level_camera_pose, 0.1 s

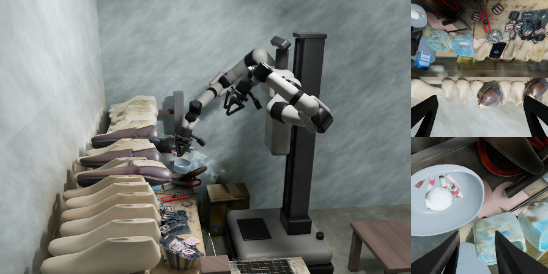R -127 754 1812, -27 93 -24, -17 -30 -94, 36. L 91 452 1574, -57 82 -2, 7 2 -100, 89. Camera 859, 0 34 94, 100 0 0
R468688703473593476483470406036 L523613644443582498507502400089

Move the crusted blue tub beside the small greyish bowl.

R461687701470592476469467411036
